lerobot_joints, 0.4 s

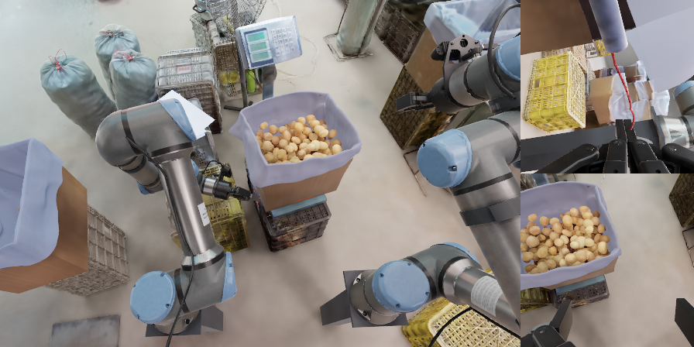R joints -72 -54 -111 -78 83 15, 370 -361 1202, 48 2 -88, 1 -100 -2, 88. L joints -74 -145 -111 -96 32 94, 394 47 682, -28 -96 -6, -20 -1 98, 2. Camera -110 25 1754, 50 0 -87, -4 -100 -3
{"right_j1.pos": -72.3, "right_j2.pos": -53.6, "right_j3.pos": -110.8, "right_j4.pos": -77.5, "right_j5.pos": 82.9, "right_j6.pos": 14.7, "right_grip.pos": 100, "left_j1.pos": -74.1, "left_j2.pos": -145.3, "left_j3.pos": -111.5, "left_j4.pos": -96.5, "left_j5.pos": 32.2, "left_j6.pos": 94.4, "left_grip.pos": 2}

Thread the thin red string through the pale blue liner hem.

{"right_j1.pos": -72.3, "right_j2.pos": -53.6, "right_j3.pos": -110.8, "right_j4.pos": -77.5, "right_j5.pos": 82.9, "right_j6.pos": 14.7, "right_grip.pos": 100, "left_j1.pos": -75.1, "left_j2.pos": -150.4, "left_j3.pos": -101.1, "left_j4.pos": -114.0, "left_j5.pos": 34.0, "left_j6.pos": 90.8, "left_grip.pos": 0}
